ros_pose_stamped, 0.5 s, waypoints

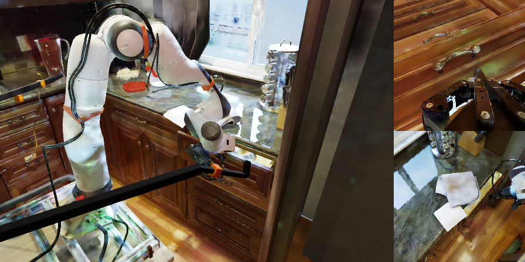R 517 -102 -67, 53 41 -74, -6 89 45, 0. Camera -223 -762 639, 59 62 -51, 73 -69 0
pose: {position: {x: 0.5171, y: -0.1020, z: -0.0669}, orientation: {x: 0.038, y: 0.933, z: 0.228, w: 0.275}}
gripper: {position: 0.0003}

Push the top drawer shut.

pose: {position: {x: 0.5927, y: -0.0989, z: -0.0769}, orientation: {x: 0.017, y: 0.904, z: 0.232, w: 0.358}}
gripper: {position: 0.0000}
